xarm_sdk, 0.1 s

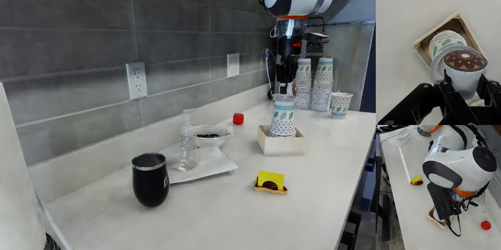R 524 -232 210, -1 1 -100, -21 98 1, 35. Camera 67 528 368, 76 -57 -31, -61 -79 -4
arm.set_servo_cartesian([523.5, -231.8, 210.4, 179.5, -0.5, -168.1])
arm.set_gripper_position(333)

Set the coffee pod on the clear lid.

arm.set_servo_cartesian([529.4, -236.6, 204.1, 179.8, -0.1, -167.9])
arm.set_gripper_position(0)
